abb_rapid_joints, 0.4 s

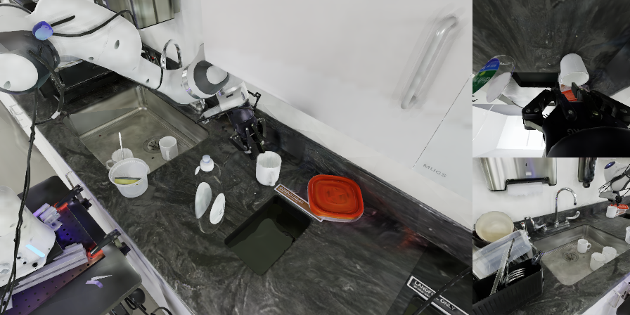R joints -23 28 3 -99 -45 129 98, 629 -335 273, -1 -56 -83, 100 -2 0, 32. Camera 102 -749 924, 51 49 -71, 70 -72 1
MoveAbsJ [-22.9,27.9,3.4,-98.9,-45.1,129.4,98.2], vmax, fine, tool0;
g_MoveTo 32.0;

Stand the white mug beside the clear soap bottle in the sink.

MoveAbsJ [-24.2,32.7,2.4,-98.0,-47.5,133.4,100.2], vmax, fine, tool0;
